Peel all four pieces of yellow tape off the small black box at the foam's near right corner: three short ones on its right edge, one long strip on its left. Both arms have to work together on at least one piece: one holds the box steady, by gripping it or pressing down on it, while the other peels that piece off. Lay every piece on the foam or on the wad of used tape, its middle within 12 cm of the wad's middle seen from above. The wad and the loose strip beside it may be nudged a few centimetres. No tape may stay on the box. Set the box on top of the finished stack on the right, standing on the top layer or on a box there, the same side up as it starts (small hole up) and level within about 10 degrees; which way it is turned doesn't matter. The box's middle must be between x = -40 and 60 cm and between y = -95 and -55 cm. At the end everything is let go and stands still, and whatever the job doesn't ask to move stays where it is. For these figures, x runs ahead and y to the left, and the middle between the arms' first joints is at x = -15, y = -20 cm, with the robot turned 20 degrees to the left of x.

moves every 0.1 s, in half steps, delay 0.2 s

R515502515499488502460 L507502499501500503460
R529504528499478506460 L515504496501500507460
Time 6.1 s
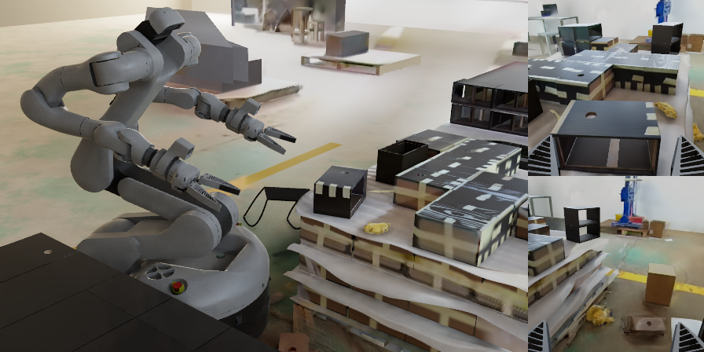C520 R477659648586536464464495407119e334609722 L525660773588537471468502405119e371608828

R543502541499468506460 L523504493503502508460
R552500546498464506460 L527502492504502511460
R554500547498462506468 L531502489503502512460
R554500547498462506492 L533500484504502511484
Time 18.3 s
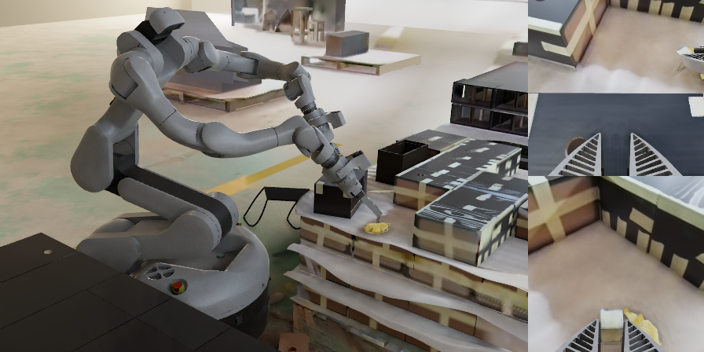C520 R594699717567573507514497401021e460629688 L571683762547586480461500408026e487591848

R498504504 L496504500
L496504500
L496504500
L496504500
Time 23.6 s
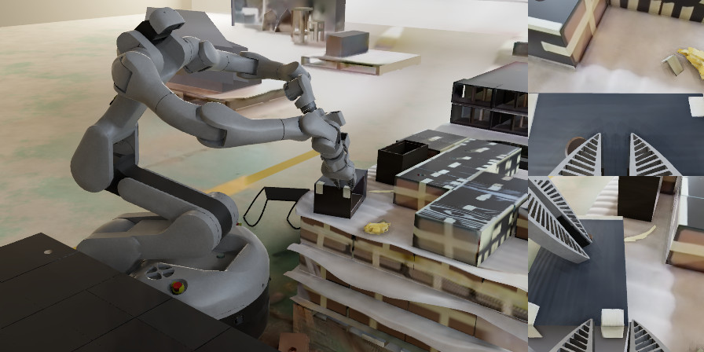C520 R568682733530570565592497460033e463617657 L571683762547586480461500408026e487591848

L496504500
R500504500 L496504500
R500510500 L496504500
R501508503 L496504500
R504504506 L496504500
R504500506 L496504500
R503500508 L496504500
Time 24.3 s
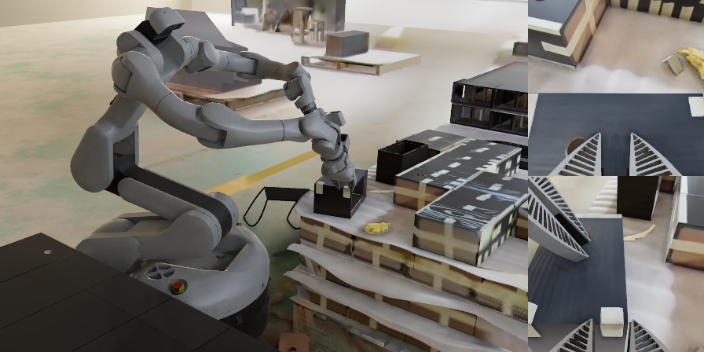C520 R568683733530570565592497460033e463617658 L571683762547586480461500408026e487591848

R502500505498498499476 L496504500
R501500503498498499476 L496504500
R502498501498500499488 L496504498
R502498501498500499488 L496504498
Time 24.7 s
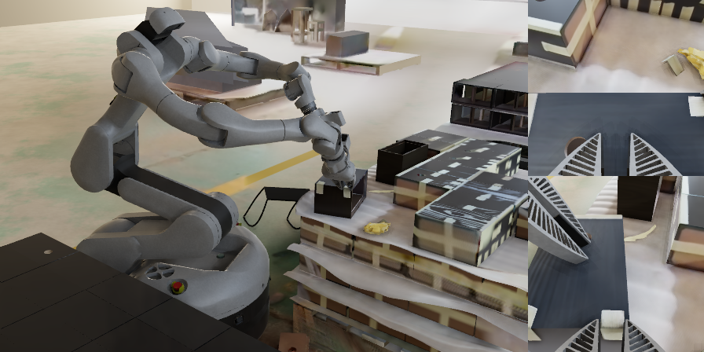C520 R569683734530570565592498460021e464617659 L571683762547586480461500408026e487591848

R497490492498498499488 L496504500
R492480483 L496504500
R490466472 L496504498
R491454466 L496504498
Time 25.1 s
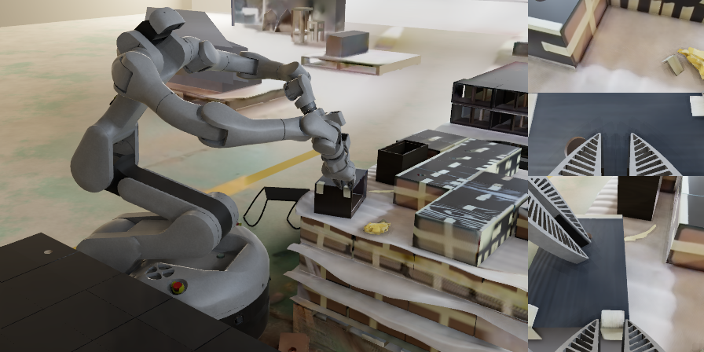C520 R568682733530571564592497461021e463616657 L571683762547586480461500408026e487591848

R503462469498510499490 L496504500
R511476474497520503490 L496504500
R515492485493528506490 L496504498
R519502491492534508490 L496504498
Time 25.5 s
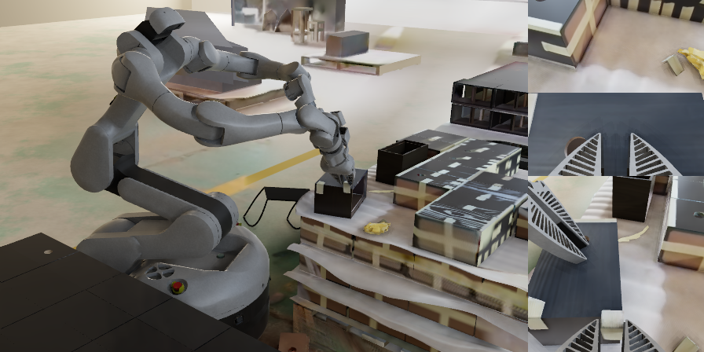C520 R568675727534571561589497454021e462615653 L571683762547586480461500408026e487591848

R519508497492534508490 L496504500
R520514500492534508490 L496504500
R519516502492534508490 L496504498
R514518502494534508490 L496504498
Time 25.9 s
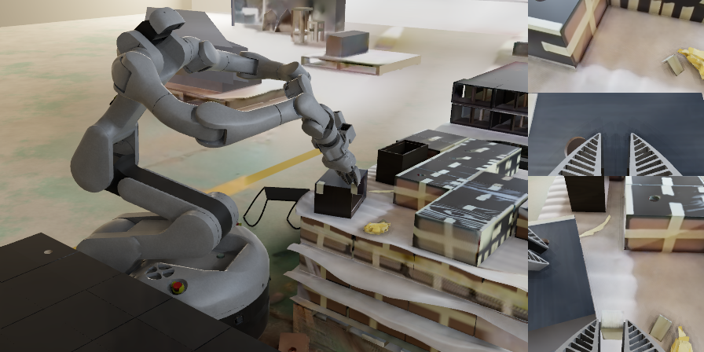C520 R575676723545576546573497432021e463616657 L571683762547586480461500408026e487591848

R510522502494532508490 L496504500
R506528502493530510490 L496504500
R505538498497516507490 L496504498
R506548492 L496504498
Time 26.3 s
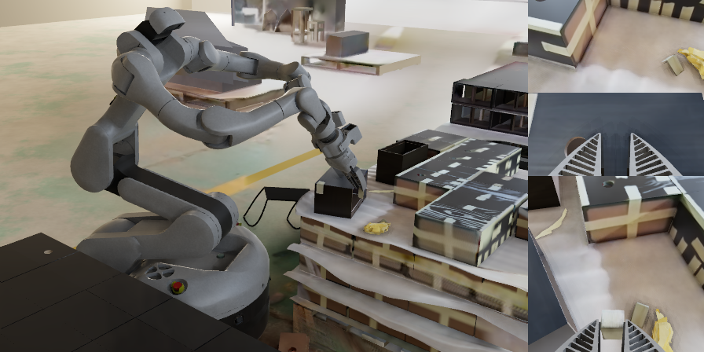C520 R579679721551581529554496416021e465619667 L571683762547586480461500408026e487591848

R509548475 L496504500
R507546468 L496504500
R502530479 L496504498
R501528483 L496504498
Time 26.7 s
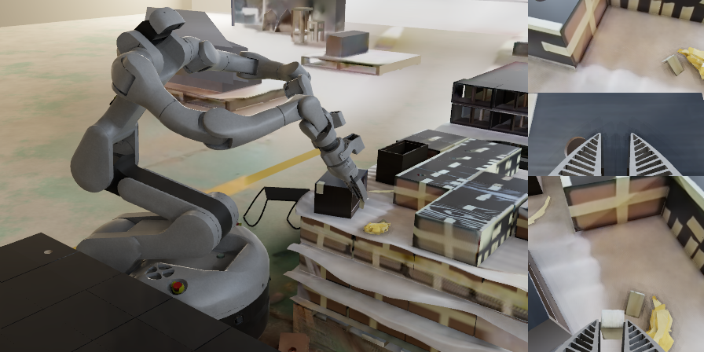C520 R580688718550582529553497415021e465621670 L571683762547586480461500408026e487591848

R502532486e493502482 L496504500
R501534483e493502482 L496504500
R510510482 L496504498
R508508492 L496504498
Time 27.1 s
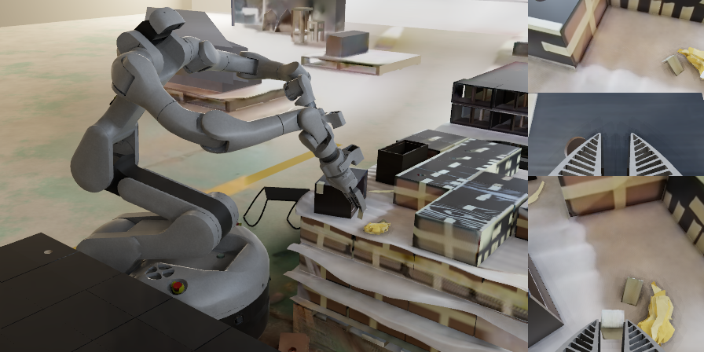C520 R579695715549582529553498415021e463622668 L571683762547586480461500408026e487591848

R505512498 L496504500
R503514497 L496504500
R502514501 L496504498
R501514503 L496504498
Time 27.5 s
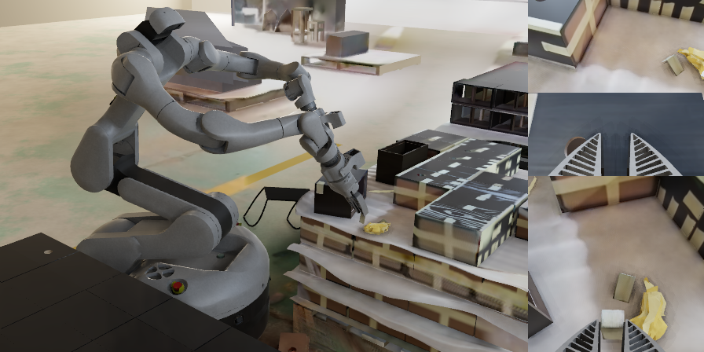C520 R580697714550582529553497415021e463622667 L571683762547586480461500408026e487591848

R501512503 L496504500
R501512503 L496504500
R500512500 L496504498
R499508502 L496504498
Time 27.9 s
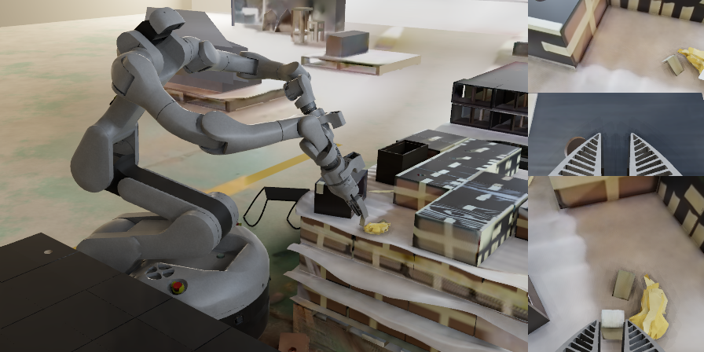C520 R580700713550582529553497415021e463623668 L571683762547586480461500408026e487591848

R501504503 L496504500
L496504500
L496504498
L496504498
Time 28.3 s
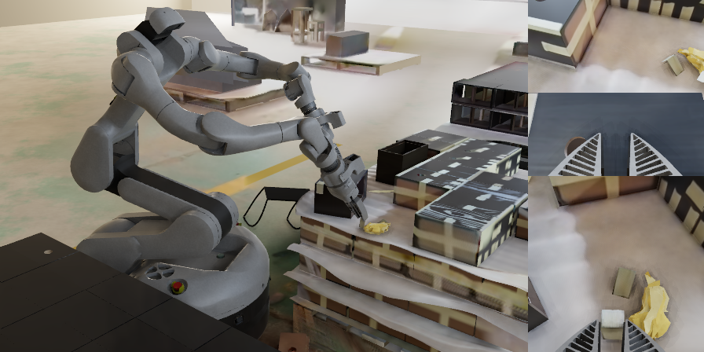C520 R580701713550582529553497415021e462623668 L571683762547586480461500408026e487591848

L496504500
L496504500
L496504498
L496504498
R501498498500500500514 L496504500
R501498498500500500513 L496504500
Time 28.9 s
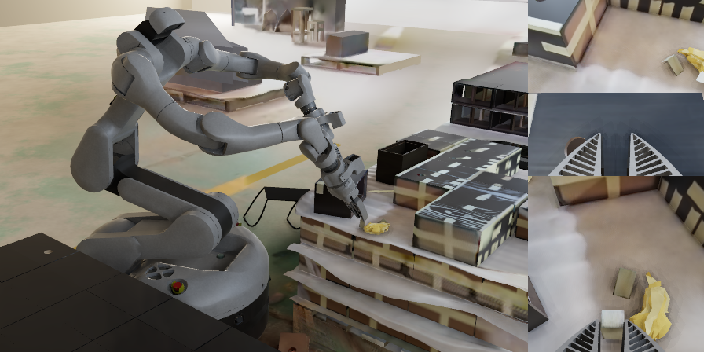C520 R580701714550582529553497415021e462623668 L571683762547586480461500408026e487591848

R501496498500500500511 L496504498
R501492498 L496504498
R494462499 L496504500
R487434501 L496504500
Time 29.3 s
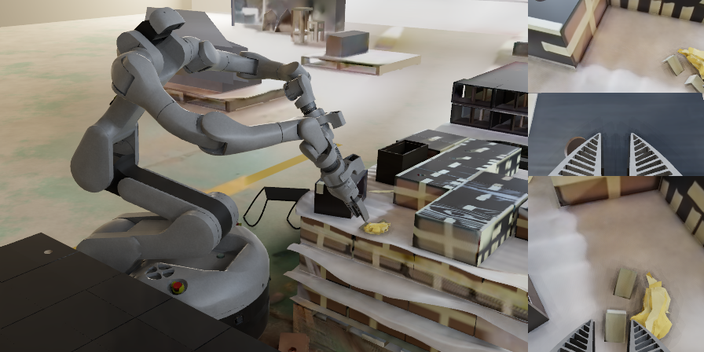C520 R580701714550582529553497415033e462623667 L571683762547586480461500408026e487591848

R489440506504484495500 L496504498
R489462510507470494500 L496504498
R496466505506466492500 L496504500
R500460509507468490500 L496504500
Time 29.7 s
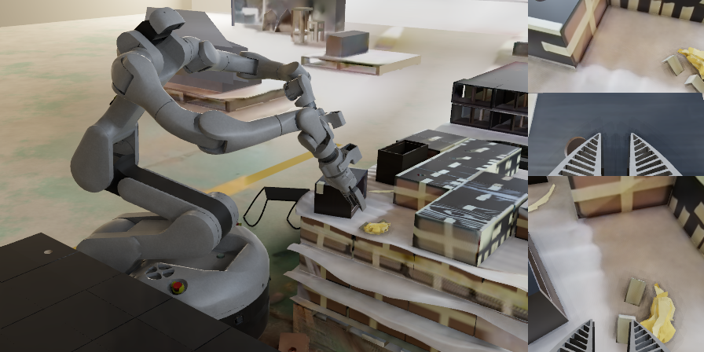C520 R576692717547580537563499422033e462621662 L571683762547586480461500408026e487591848

R498462510508468491500 L496504498
R496466514508466492500 L496504498
R494468515506466492500 L496504500
R492468518508466491500 L496504500
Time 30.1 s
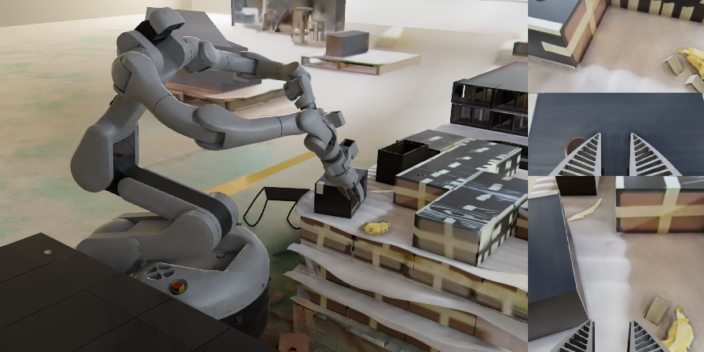C520 R574686720540575553580499440033e462617655 L571683762547586480461500408026e487591848

R485472520508470492500 L496504498
R483476519505476493500 L496504498
R472478525503486497500 L496504500
R460480526 L496504500
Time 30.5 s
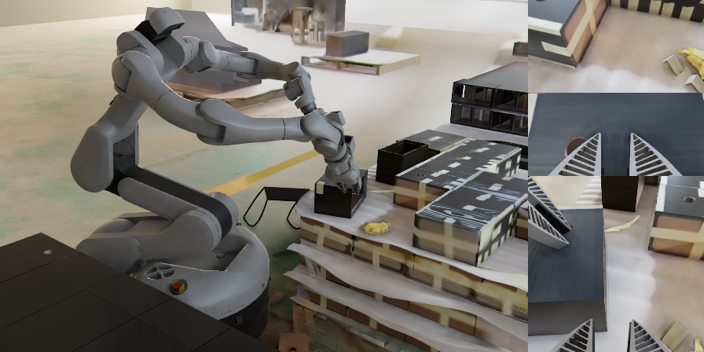C520 R570681724530571564591498459033e463614654 L571683762547586480461500408026e487591848

R449486526 L496504498
R446494524 L496504498
R444498524 L496504500
R441498525e464528478 L496504500
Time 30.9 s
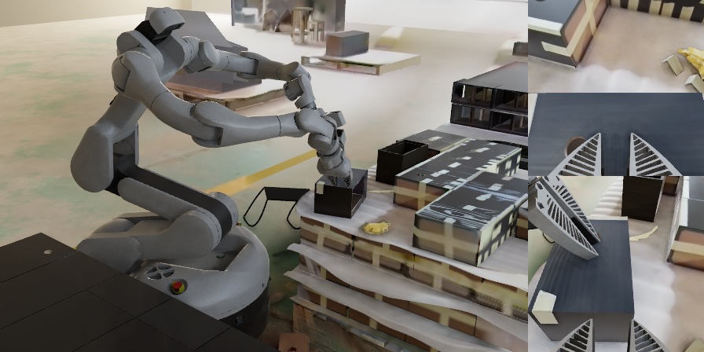C520 R561678730530570565592497462033e459616649 L571683762547586480461500408026e487591848

R441498525e464528482 L496504498
R442506523 L496504498
R463502515 L496504500
R474504515 L496504500
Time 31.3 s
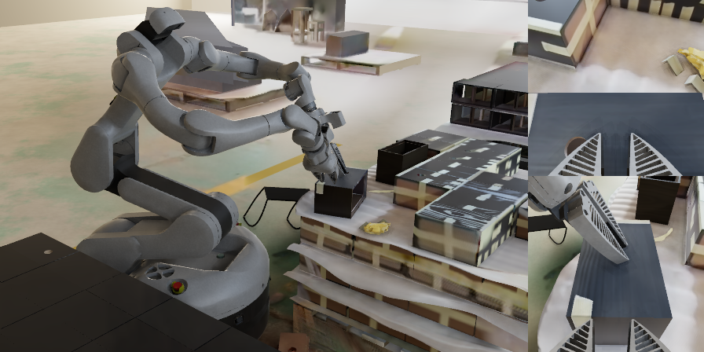C520 R551677735530570565592497461033e454619645 L571683762547586480461500408026e487591848

R477508518 L496504498
R476508520 L496504498
R485504513 L496504500
R495506511 L496504500
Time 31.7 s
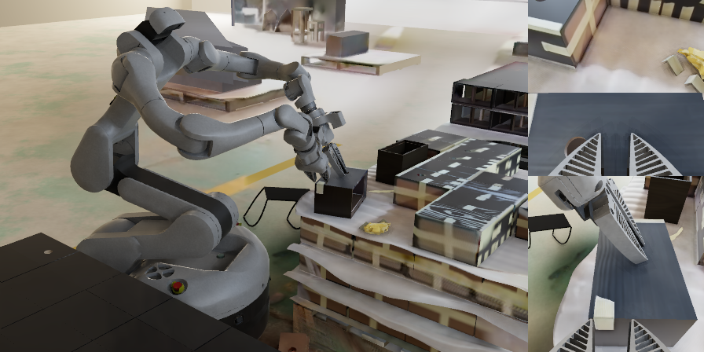C520 R546678739530570565592497461033e452621644 L571683762547586480461500408026e487591848

R500510511 L496504498
R500512509 L496504498
R500512509 L496504500
R503510508 L496504500
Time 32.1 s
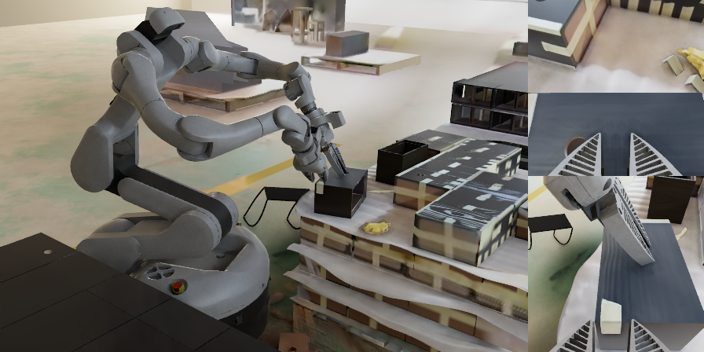C520 R546679740529570565592497461033e452622645 L571683762547586480461500408026e487591848

R502510510 L496504498
R502510510 L496504498
R499508506 L496504500
R499504502 L496504500
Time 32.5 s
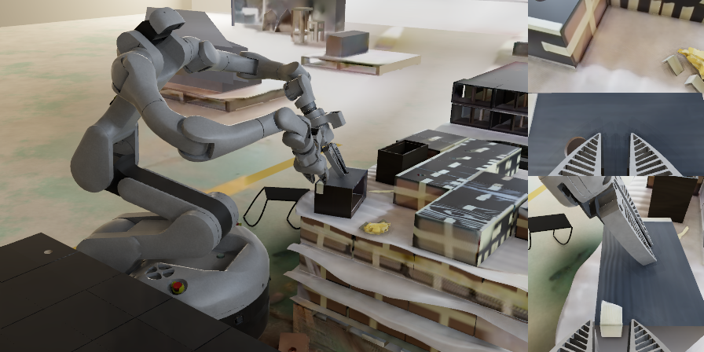C520 R546681742529570565592497461033e452623646 L571683762547586480461500408026e487591848

L496504498
L496504498
L496504500
L496504500
L496504498
L496504498
L496504500
R502506501 L496504500
R502514501 L496504498
R500510504 L496504498
R502504505 L496504500
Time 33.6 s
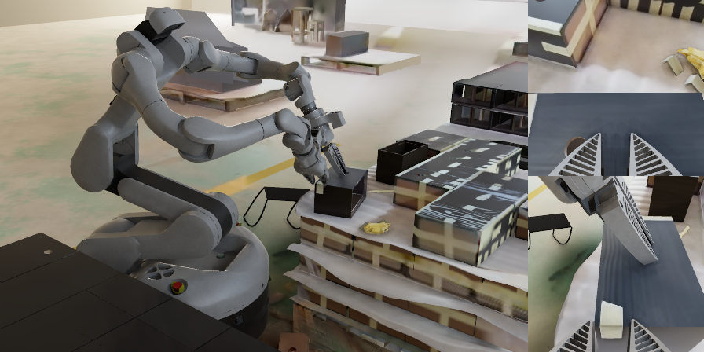C520 R547683742529570565592497461033e452623647 L571683762547586480461500408026e487591848

R502500505 L496504500
R502500505 L496504498
R502500505500500500476 L496504498
R501500503500500500476 L496504498
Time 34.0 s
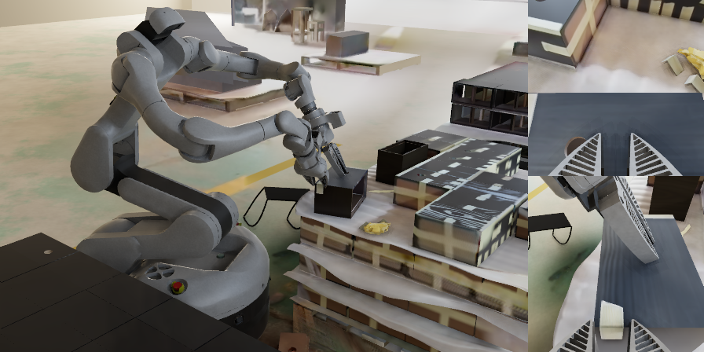C520 R547683743529570565592497461033e452624648 L571683762547586480461500408026e487591848

R499498502500500500488 L494504498
R497496501500500500488 L494504498
R494488493500500500488 L494504498
R491480485 L494504498
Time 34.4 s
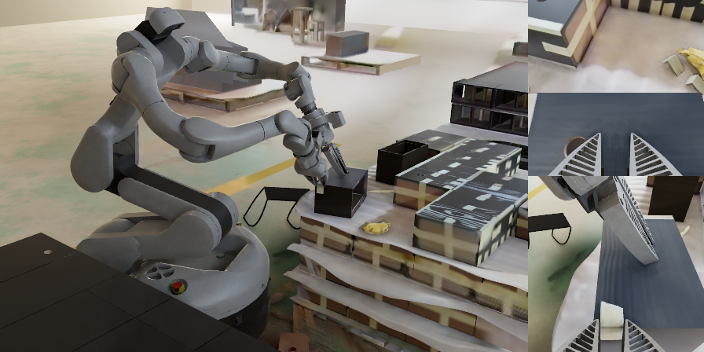C520 R547683743530570565592497461022e452624647 L571683762547586480461500408026e487591848

R487468475 L494504498
R488458468 L494504498
R502460466497506501490 L494504498
R513466464497510501490 L494504498
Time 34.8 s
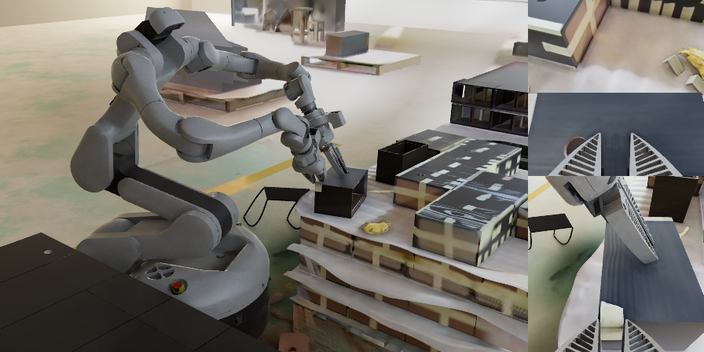C520 R545678739530570565592497461022e451622645 L571683762547586480461500408026e487591848

R532480470497518503490 L494504498
R546494474496524505490 L494504498
R549500482495524507490 L494504498
R548502484495524507490 L494504498
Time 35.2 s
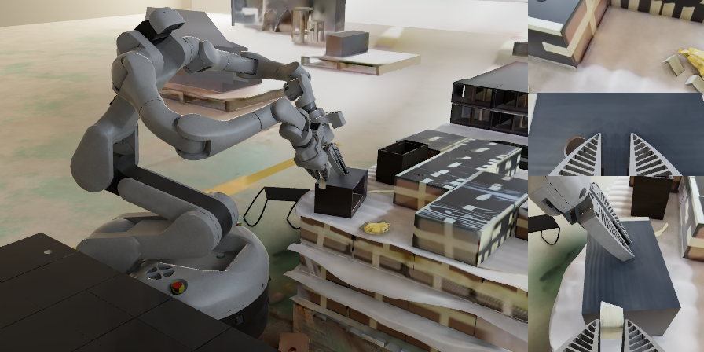C520 R551675733536572559587497450022e452621645 L571683762547586480461500408026e487591848

R549502487496524505490 L494504498
R549502487496524505490 L494504498
R544508489495524507490 L494504498
R544506489495524507490 L494504498
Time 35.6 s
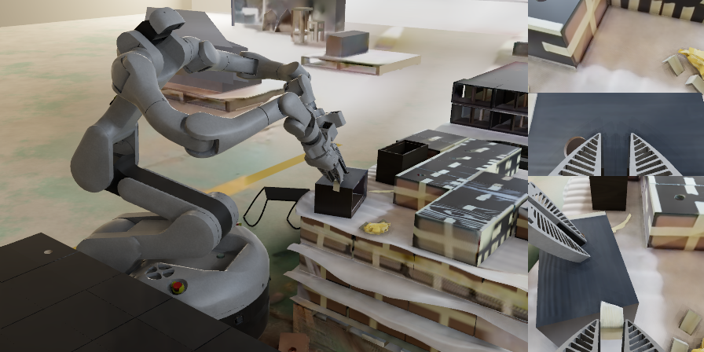C520 R562675729544576549576497436022e457621652 L571683762547586480461500408026e487591848

R543508491497524507490 L494504498
R543510491497526507490 L494504498
R534516491494526508490 L494504498
R527520494496526509490 L494504498
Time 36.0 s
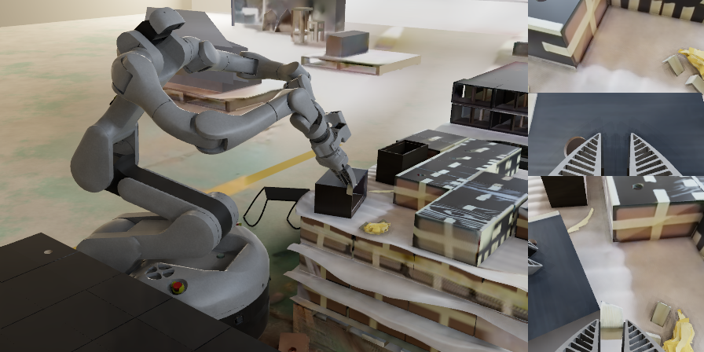C520 R573677724549579536563496422022e462621663 L571683762547586480461500408026e487591848

R515534496499516506490 L494504498
R504546495e500500491 L494504498
R496550485e489506471 L494504498
R499538473 L494504498
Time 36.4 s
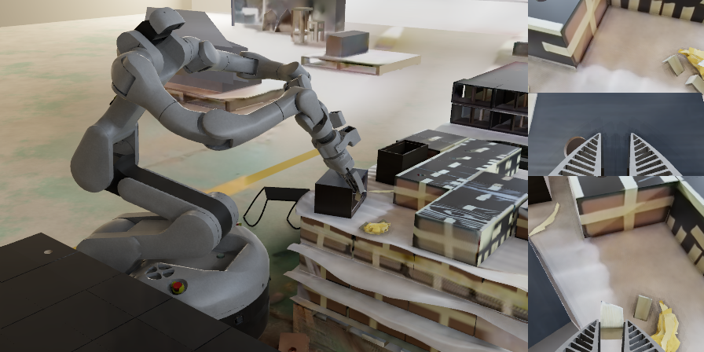C520 R576685724549582530554498416022e465621670 L571683762547586480461500408026e487591848

R494524489 L494504498
R489528495 L494504498
R491528496 L494504498
R487532494 L494504498
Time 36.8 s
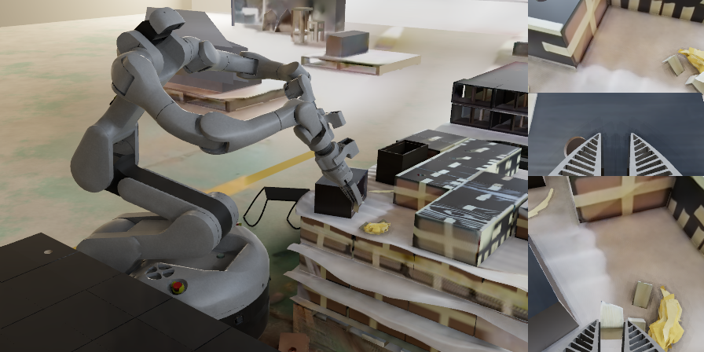C520 R576690720550581529553497415022e462623667 L571683762547586480461500408026e487591848

R492518499e495500482 L494504498
R496516500e498496484 L494504498
R507506494 L494504498
R504508495 L494504498
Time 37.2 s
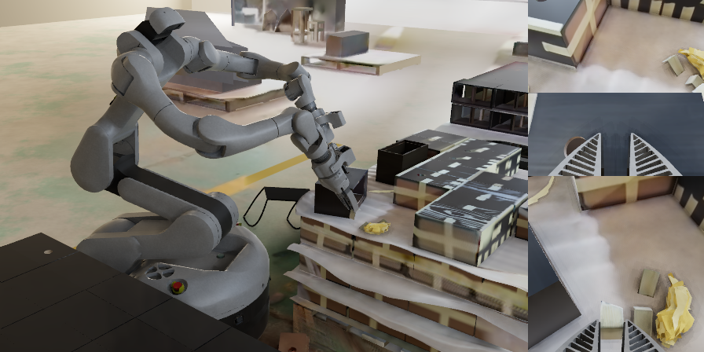C520 R574696720550582529553497416021e460625665 L571683762547586480461500408026e487591848

R503510499 L494504498
R501510498 L494504498
R498510499 L494504498
R497512501 L494504498
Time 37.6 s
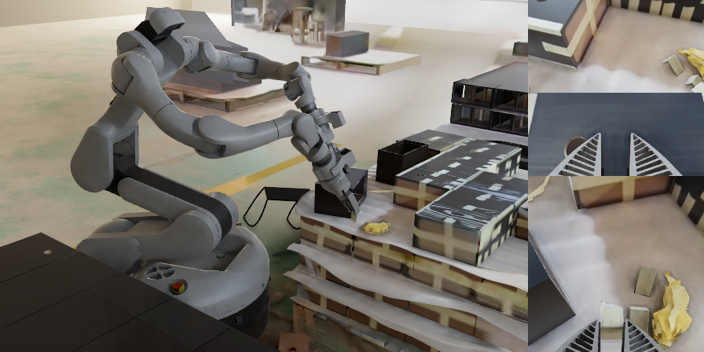C520 R574698719550581529553497415021e460625665 L571683762547586480461500408026e487591848

R497514501 L494504498
R498508499 L494504498
L494504498
L494504498
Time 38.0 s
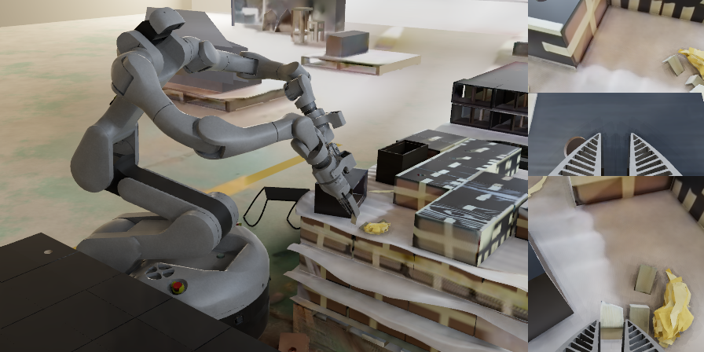C520 R574700719550581529553497415021e460626665 L571683762547586480461500408026e487591848

L494504498
L494504498
L494504498
L494504498
L494504498
L494504498
R500500500500500500514 L496490498
R500500500500500500513 L498478499
R500496500500500500511 L504472506
